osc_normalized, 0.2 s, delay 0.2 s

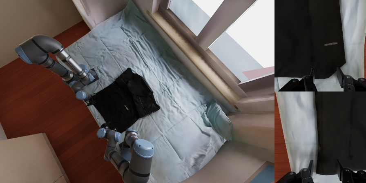R -81 -244 60, 1 -18 -98, 100 3 1, 49. L -96 218 58, 0 10 -99, -100 -2 0, 50. Camera 247 -220 1318, 11 18 -98, 86 -52 0

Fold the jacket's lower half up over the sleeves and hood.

[0.000, -0.001, 0.005, 0.000, 0.000, 0.000, -0.15, 0.000, 0.001, 0.002, 0.000, 0.000, 0.000, -0.15]
